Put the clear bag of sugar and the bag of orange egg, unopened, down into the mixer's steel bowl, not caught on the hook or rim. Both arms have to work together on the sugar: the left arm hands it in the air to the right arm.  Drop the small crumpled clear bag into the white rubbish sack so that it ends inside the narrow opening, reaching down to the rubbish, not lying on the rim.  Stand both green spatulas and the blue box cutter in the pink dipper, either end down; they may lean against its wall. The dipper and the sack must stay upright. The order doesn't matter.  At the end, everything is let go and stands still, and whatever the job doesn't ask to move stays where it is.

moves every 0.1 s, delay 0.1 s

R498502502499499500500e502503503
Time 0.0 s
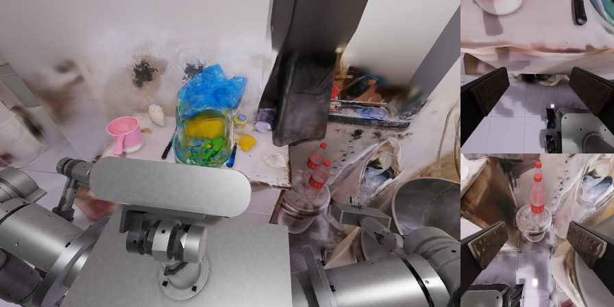C546 R613679358513565575599500483078e588652214 L390675391508582557599498489078e370669278

R492508507497495502500e507509512 L497501499
R484514516496490503500e515518524 L497502499
R476516525495486504500e521524537
R470513531494482504500e525527550
R466506535494478504500e526527561
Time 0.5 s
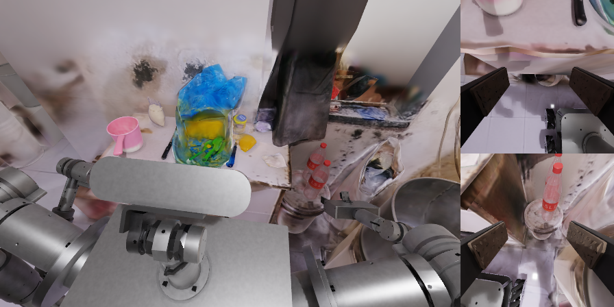C546 R605686366497570571600503501078e596659227 L390675391508582557599498489078e370669278

R464498537495475504500e525523569
R464489536497474504500e523517572
R465480533498475503500e519510571
R468475527499477503500e515504566
R474473521501480502500e510500556
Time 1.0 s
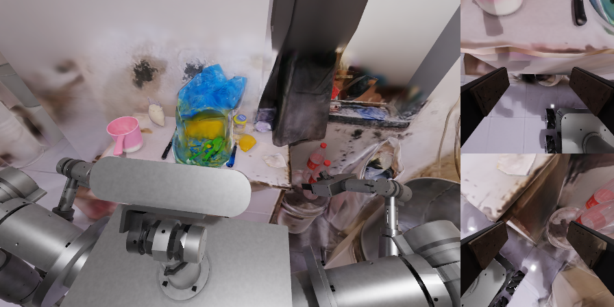C546 R587681385462574556588511546078e608669262 L390675391508582557599498489078e370669278

R481478513501485501500e506498541
R488486507500491501500e503498525
R495496501500496500500e501499509
R498501498
R499502497
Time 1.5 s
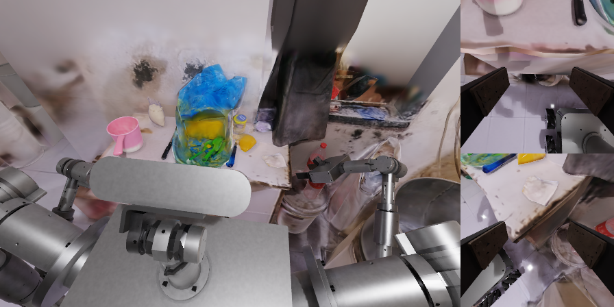C546 R581672392451572549577510563078e612668280 L390675391508582557599498489078e370669278

R499502497
R499502498
R499502499
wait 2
R497502502500499500500e499500505
R490506511499493497500e496499519
R480511521499486494500e494496538
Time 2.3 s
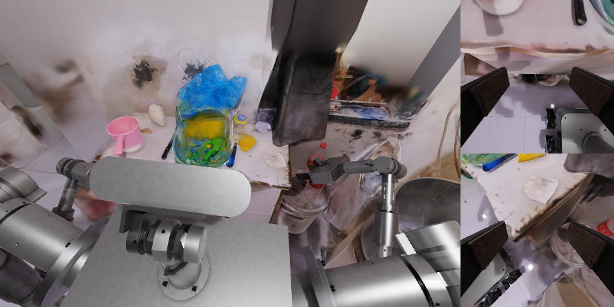C546 R580674392450573547576510565078e611668282 L390675391508582557599498489078e370669278

R470512529500480492500e490492551
R462512533499475489500e486486562
R458508534499471487500e482479570
R458503532500468485500e479472571
R462497528499468484500e477465568
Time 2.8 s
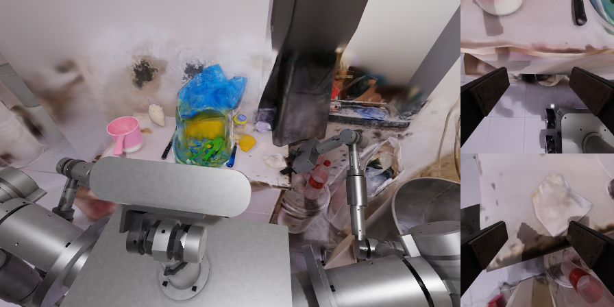C546 R562681407451584522540500592078e605660311 L390675391508582557599498489078e370669278

R467490524499470484500e475461562
R474486520499473485500e476460552
R482484515499478487500e479463541
R489485511499484490500e483470529
R494490506499490494500e489481517
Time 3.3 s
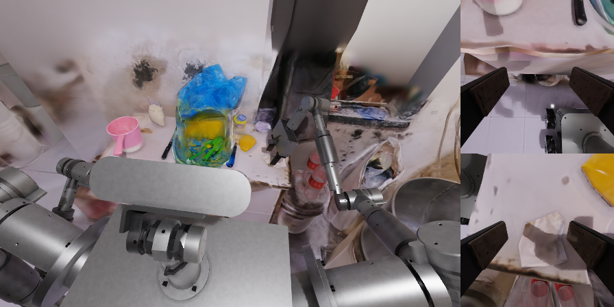C546 R549676418470596499490498600078e593642338 L390675391508582557599498489078e370669278

R498496502500496498500e496493506
hold
hold
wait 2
R499506500500502500500
R498512499500503500500
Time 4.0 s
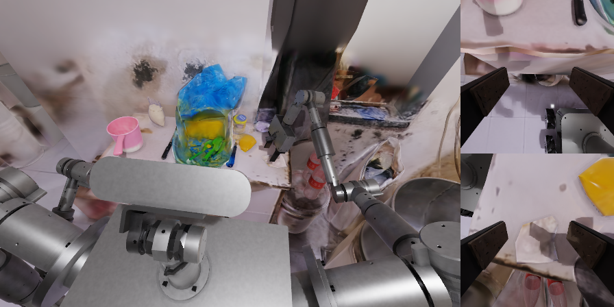C546 R547674419474596497484499599078e591638342 L390675391508582557599498489078e370669278

R498514498500503500500
R499513498500503500500
R499512499
R499512499
R500511499500501500500
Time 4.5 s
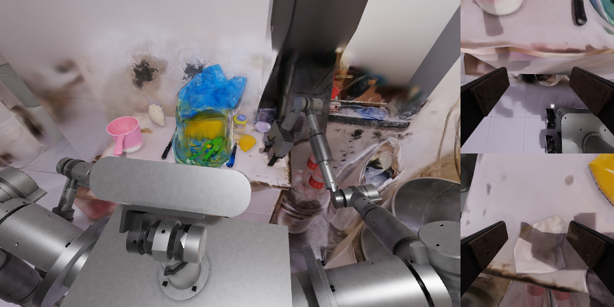C546 R547681418474596498489499599078e591642339 L390675391508582557599498489078e370669278

R500508500
R500506500
R500505500
R500505500
R500505500
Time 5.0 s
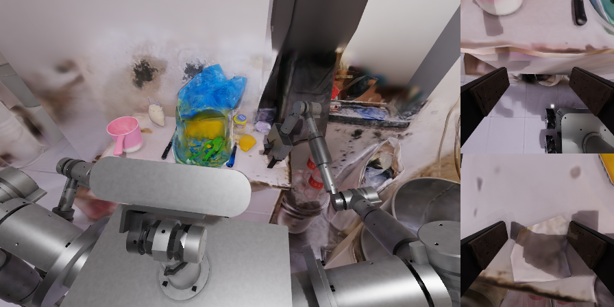C546 R547685418474596498490499599078e591643338 L390675391508582557599498489078e370669278

R500503500500500500495
R500501500500500500495
R500500500500500500492
R500501500500500500492
R500500500500500500492
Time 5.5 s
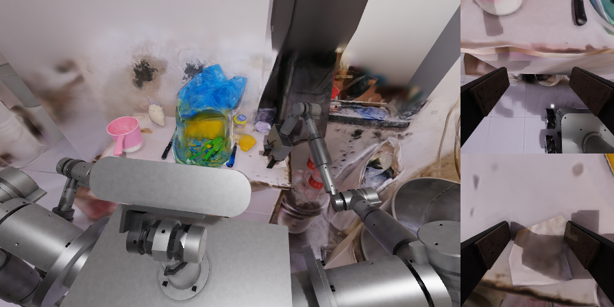C546 R547686418474596498490499599070e591643338 L390675391508582557599498489078e370669278

R500500500500500500492
R500500500500500500492
R500500500500500500492
R500500500500500500492
R500500500500500500492
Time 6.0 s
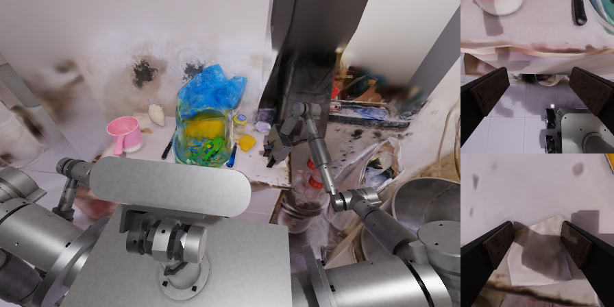C546 R547686418474596498490499599060e591644338 L390675391508582557599498489078e370669278

R500500500500500500492
R500500500500500500492
R500500500500500500506
hold
R500494500
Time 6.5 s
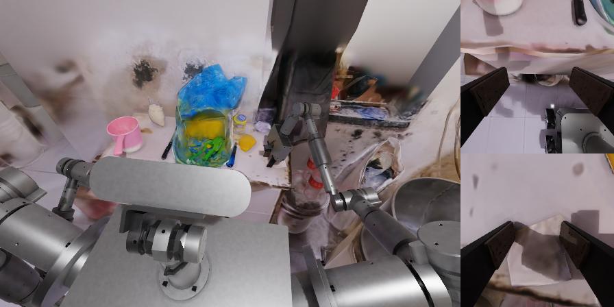C546 R547686418474596498490499599058e591643338 L390675391508582557599498489078e370669278

R500488500
R500488500
R500488500
R500487500
R500492501
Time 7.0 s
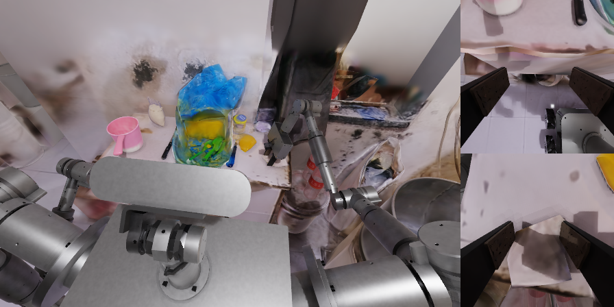C546 R547682417474597498489499599058e591643339 L390675391508582557599498489078e370669278

R500498501
hold
hold
R528500508501507500500e512502497
R602502524504525498500e543507487
R686499527509544494500e576509471
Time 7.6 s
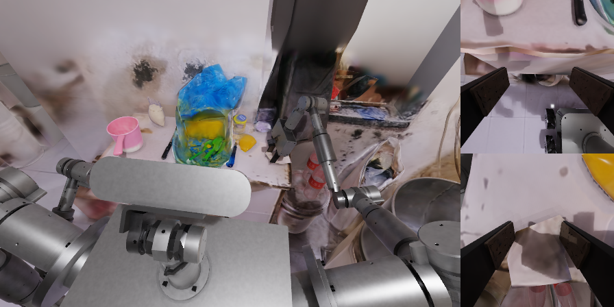C546 R557679421474597503499497600058e595642338 L390675391508582557599498489078e370669278

R628499512506529495500e552506478
R642490494507529492500e553501472
R604489495506521494500e538500479
R622483481506524491500e542496474
R613478478507523492500e539496474
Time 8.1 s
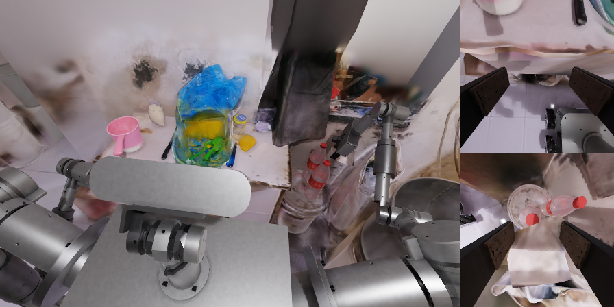C546 R632675423494596526552481583058e623644325 L390675391508582557599498489078e370669278

R563488485502512495500e522496486
R508498497
hold
hold
hold
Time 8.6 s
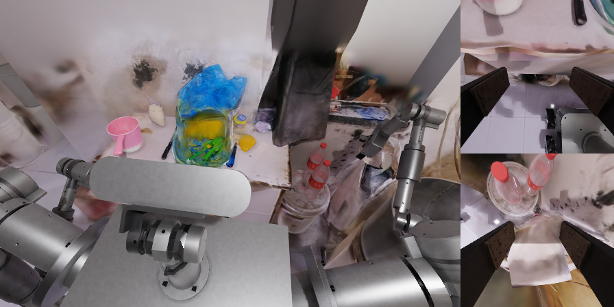C546 R655671418504596529563475574058e631643320 L390675391508582557599498489078e370669278

R510504503502504501500e500501499
R534515507504513505500e501501498
R558529508506521508500e502499498
R567540503507525509500e502500497
R558541497505522509500e502500497
R536529496503514506500e502499499
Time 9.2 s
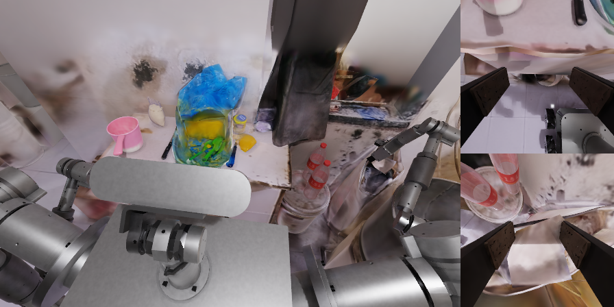C546 R678682422502592538585478547059e632643319 L390675391508582557599498489078e370669278

R500500500500500500500
R500500500500500500500
R507509500500503502500
R505506497
hold
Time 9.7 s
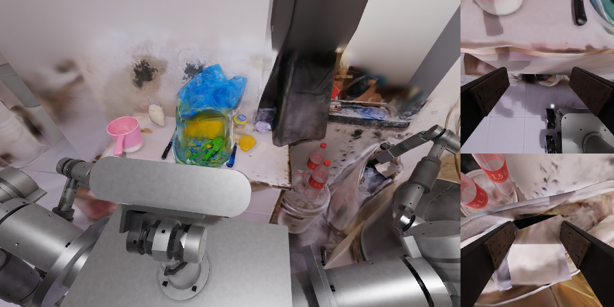C546 R683687421503592539589480541059e632642319 L390675391508582557599498489078e370669278

hold
hold
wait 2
R500500500500500500520
R500500500500500500520
R500500500500500500506
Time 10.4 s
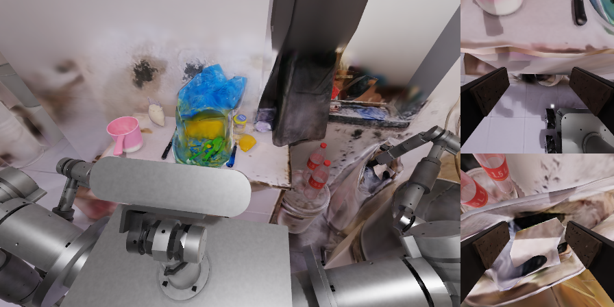C546 R683688420502592538589481541076e632643319 L390675391508582557599498489078e370669278

hold
hold
hold
R500494500
R500488500
R500487500
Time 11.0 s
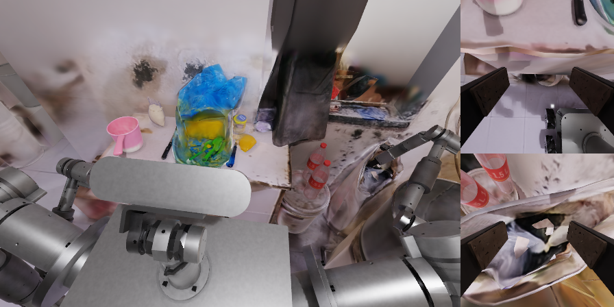C546 R683686420502592538589481541078e632642319 L390675391508582557599498489078e370669278

R500487500
R500486500
R501491500
R501497500
hold
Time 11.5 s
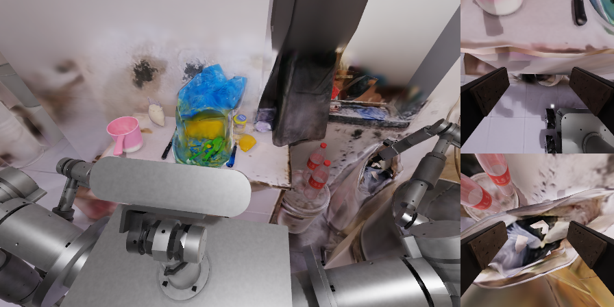C546 R683680420502592539589480541078e633641320 L390675391508582557599498489078e370669278

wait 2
R492495499501497499500e500503497
R473484496501487498500e501507491
R451475491501477498500e503509487
R435475485501471498500e503511483
R436481480500472497500e503510484
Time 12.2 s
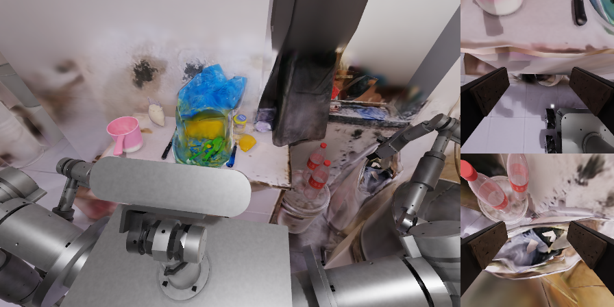C546 R667671418495591540575477562078e634643317 L390675391508582557599498489078e370669278

R456490484499481498500e502507489
R484497493500493500500e501502496
R498500498
hold
hold
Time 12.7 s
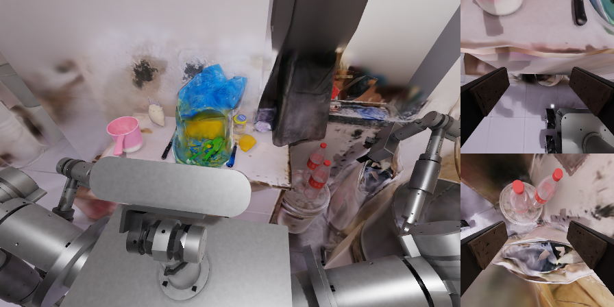C546 R652668413487592538559476577078e634646313 L390675391508582557599498489078e370669279

hold
L506500504500503501500e498501506
L523500513501512503500e492503521
L544499523502524507500e486504540
L560499530503534512500e481502561
L567499534504541517500e479496578
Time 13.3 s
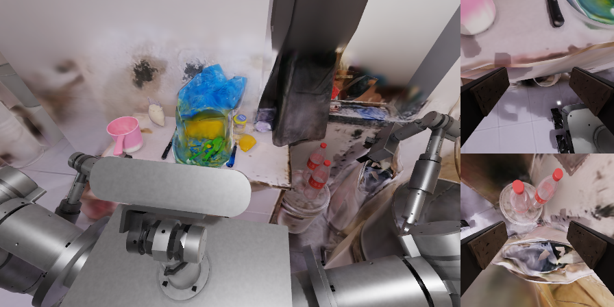C546 R652668413487592538559476577078e634646313 L404676398516582555593507463078e366668291

L565498536504544521500e479487591
L555496538505545526500e481475599
L540494542506543529500e485462600
L522489548505539531500e489449595
L501481554504533532500e492438587
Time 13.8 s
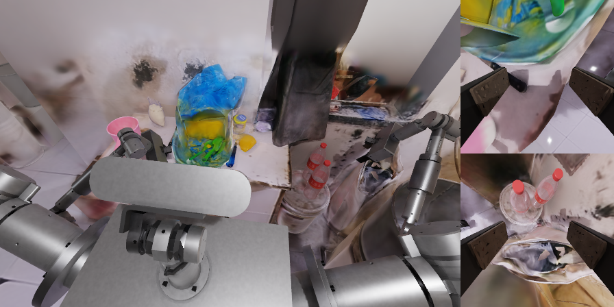C546 R652668413487592538559476577078e634646313 L432676417517588545524540412078e356656337

L486471558504526530500e494432575
L475463557503519527500e495431559
L469458552502514523500e496434546
L470457543501509518500e497444532
L475464532500505512500e498458521
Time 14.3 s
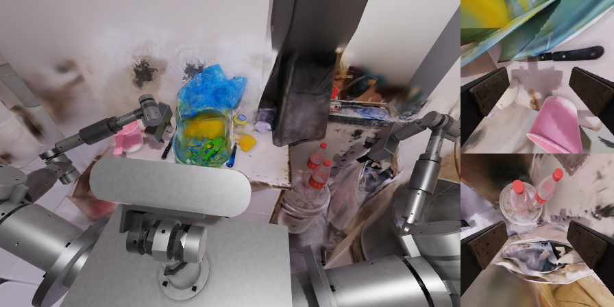C546 R652668413487592538559476577078e634646312 L422661444490588546465540415078e353624371

L485477519501502506500e498475510
L494491507e499490504
L498498501
hold
hold
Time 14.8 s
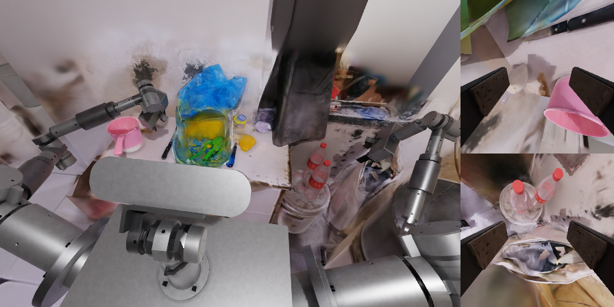C546 R652668413487592538559476577078e634646312 L416653451484587547459538417078e352613376

hold
L500500504499501501500e502499502
L499500514499503502500e506497504
L497498526499504503500e510495507
L495497535497505504500e515492509
L494496541497507504500e518490511
L492495544497508504500e519488511
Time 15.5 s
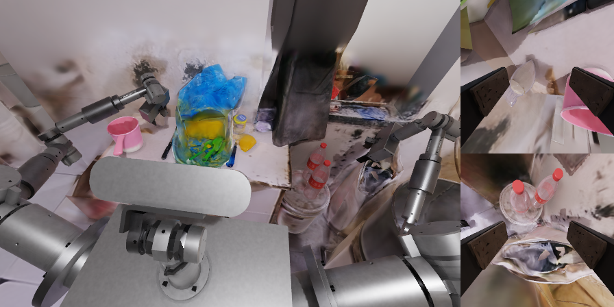C546 R652668413487592538559476577078e634646312 L413652464482587545450532419078e357611379

L490494544497508505500e521487512
L489492541498507505500e521486511
L489492536498507504500e519487509
L489493530498506503500e516489507
L491495521498504502500e513491505
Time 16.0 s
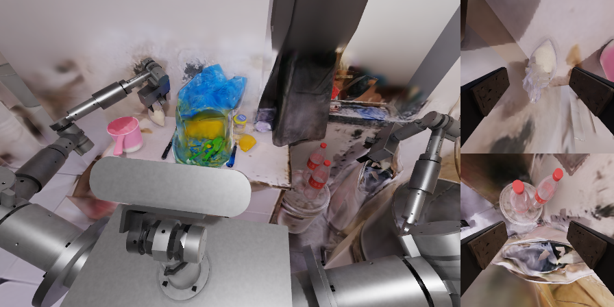C546 R652668413487592538559476577078e634646312 L407650486480588543436522426078e367605384

L495497512499502501500e507494503
L499498505e502498501
hold
hold
hold
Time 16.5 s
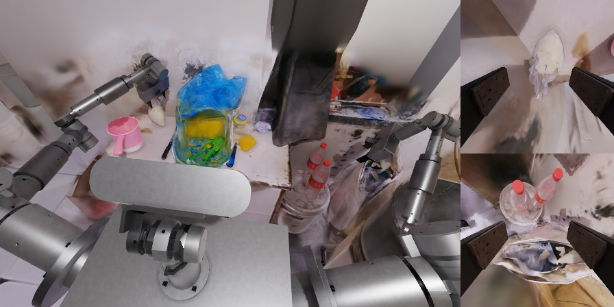C546 R652668413487592538559476577078e634646312 L405649490480588543434520428078e370602385

hold
L498505501
L497511502
L496513502500499500500
L495514502500498500500
L497508501
L497508501
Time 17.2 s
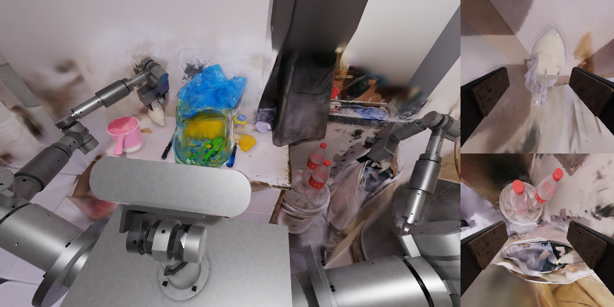C546 R652668413487592538559476577078e634646312 L404653491480588543435521427078e370604385

L496512502500499500500
L496514502
L496513502500499500500
L496509502
L497509502
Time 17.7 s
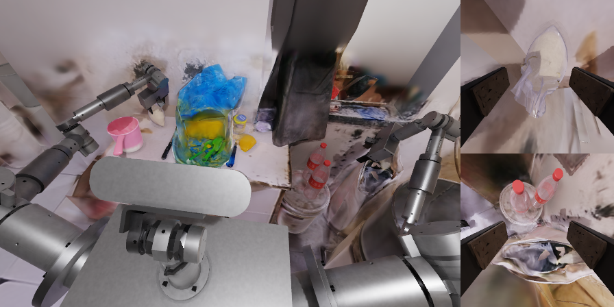C546 R652668413487592538559476577078e634646312 L402659492480588542436521426078e370606384

L496512503
L495513503
L496510502
L497510502
L496510502
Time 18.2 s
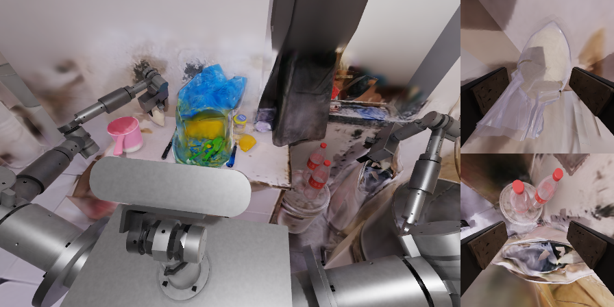C546 R652668413487592538559476577078e634646312 L400665494480588542436521426078e371608384

L496509502
L497508502
L499504500500499500478
L500501500500499500478
L500501500500500500482
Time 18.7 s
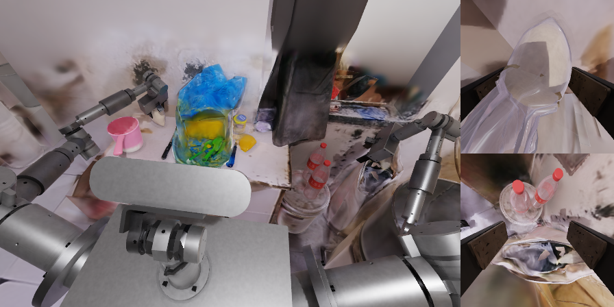C546 R652668413487592538559476577078e634646312 L399668495479588542436521426074e371609384

L500501500500500500482
L500500500500500500482
L501494500
L501488499
L501486499
L500491500
L500489501
L501487500
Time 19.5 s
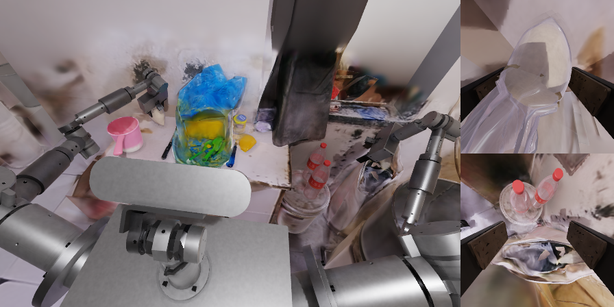C546 R652668413487592538559476577078e634646312 L399665493479589541437520425074e371608384

L501489500
L501495500
L500498501
hold
hold
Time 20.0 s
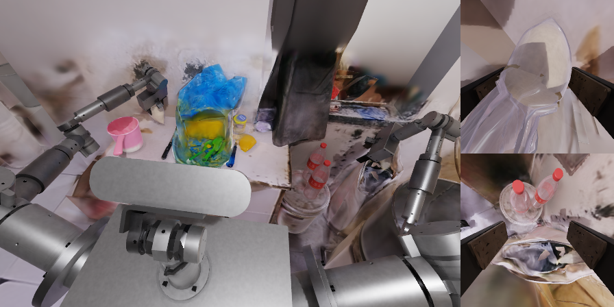C546 R652668413487592538559476577078e634646312 L399662493479589541437520425074e370607384

hold
L501499499500500499490e498500500
L502498497501498497490e492501498
L504496493502496493490e484501496
L505495488503495490490e476502493
L505493484503494488490e470501491
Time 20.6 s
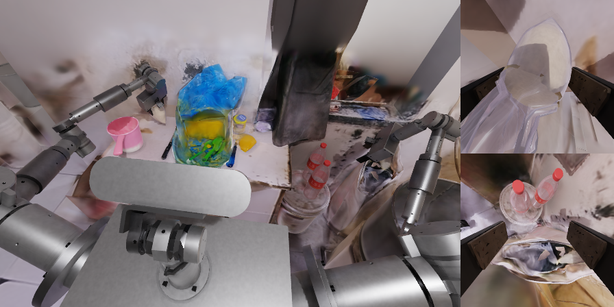C546 R652668413487592538559476577078e634646312 L402661491484589542441526423074e366607383

L506491478502494487490e467500488
L507488472501493486490e464499486
L508487465501492485490e461497483
L509487459500493485490e460495480
L509487453498493486490e461493479
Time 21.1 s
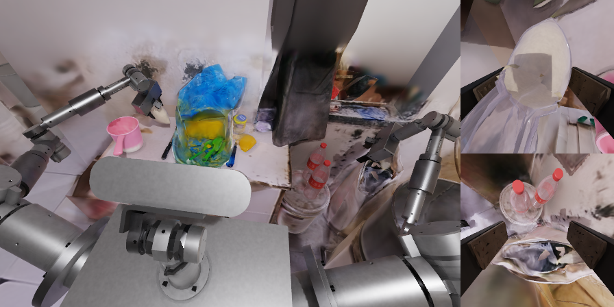C546 R652668413487592538559476577078e634646312 L407655476503590544462542418074e347606376

L509489448497493488490e463491478
L509490445497494489490e465490477
L507492443496495491490e468490477
L506494445495496493490e473489479
L505497450495496494490e478489481
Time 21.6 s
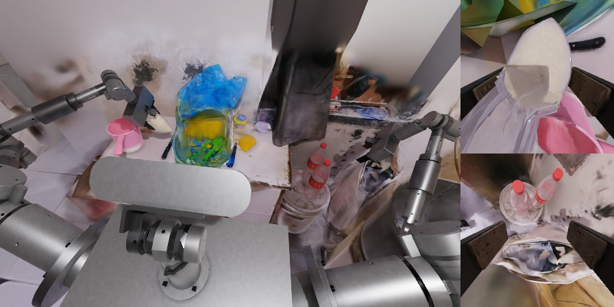C546 R652668413487592538559476577078e634646312 L413649446518590539481542411074e329601365

L504498457496497495490e482490484
L502499467497498497490e487492488
L500500482e493495494
L500500494e498498498
hold
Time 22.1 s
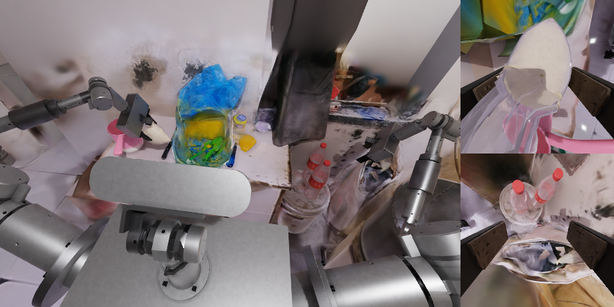C546 R652668413487592538559476577078e634646312 L415648429522591535487538408074e322597358

hold
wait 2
L512502501499500497490e505504505
L544506504499499491490e518512516
L586509503499499484490e536521530
L623508494498501479490e555526539
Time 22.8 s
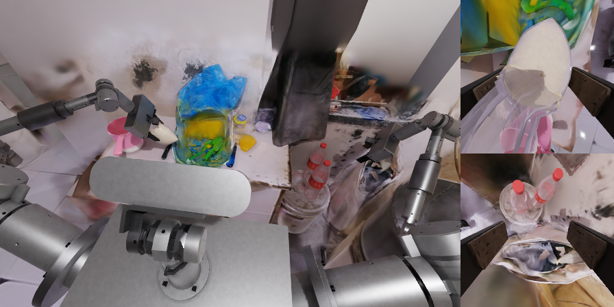C546 R652668413487592538559476577078e634646312 L428650430530589535493538408074e328600363

L646503479496503477490e570526542
L656497461495506477490e580521539
L651491444494508479490e583514532
L629489435494509483490e577506523
L597489439495508487490e561502513
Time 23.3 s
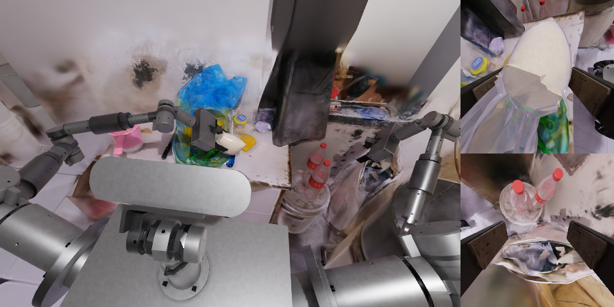C546 R652668413487592538559476577078e634646312 L503650411565573523501529404074e363611381

L557493459497505493490e538500506
L521497484499502498490e515500502
L504499497
hold
hold
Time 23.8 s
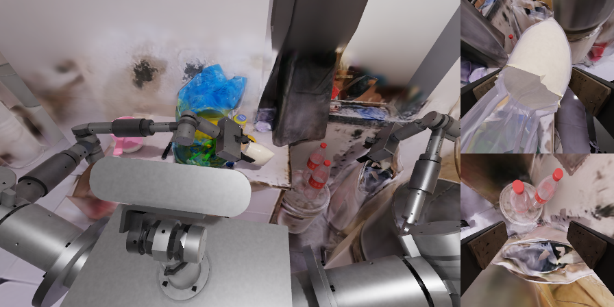C546 R652668413487592538559476577078e633646313 L524648397572567516498525403074e379612384

hold
R477498502500497503500e493503503
R418489501501490512500e475512509
R361477492501483521500e454520513
R339466477501478523500e443521514
R360463464500478519500e446517511
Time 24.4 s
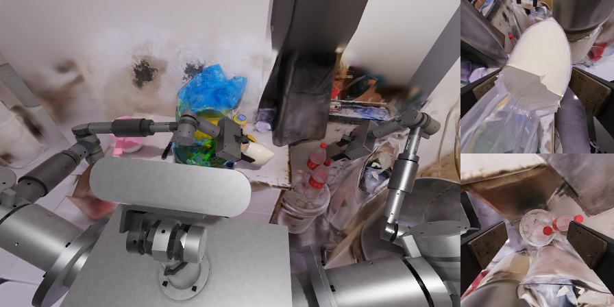C546 R611661411462586534549487586078e622651316 L524648397572567516498526403074e379612384

R412473469500485512500e464509507
R466489487500494505500e485503502
R494498498
hold
hold
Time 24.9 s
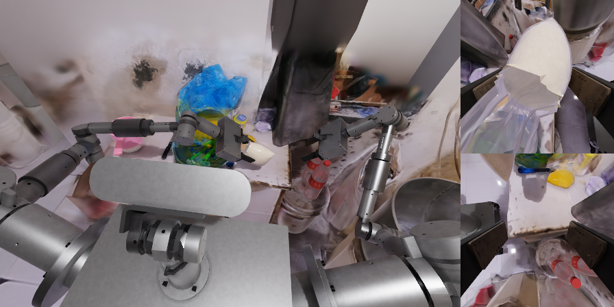C546 R578652402443578526533493594078e607656319 L524648397572567516498526403074e379612384

hold
R460494497503495504500e484504500
R387479485507485512500e454511499
R374472475507483514500e449511498
R438484484503491507500e474505499
R488497497
hold
